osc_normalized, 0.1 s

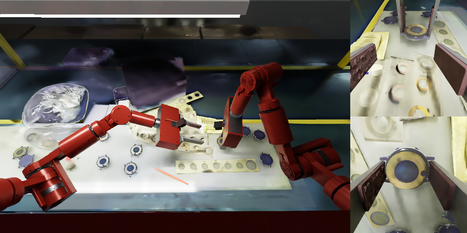R 454 -198 43, 0 0 -100, 97 -23 -1, 48. L 472 -100 70, 0 -91 -42, -100 0 0, 66. Base. Head 0 50. Camera 112 0 617, 64 -1 -77, -1 -100 0

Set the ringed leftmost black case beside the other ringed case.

[0.010, 0.024, 0.006, -0.001, 0.007, -0.145, 0.10, 0.000, 0.000, 0.000, 0.000, 0.000, 0.000, -0.40, 0.000, 0.000, 0.000, 0.000, 0.000]
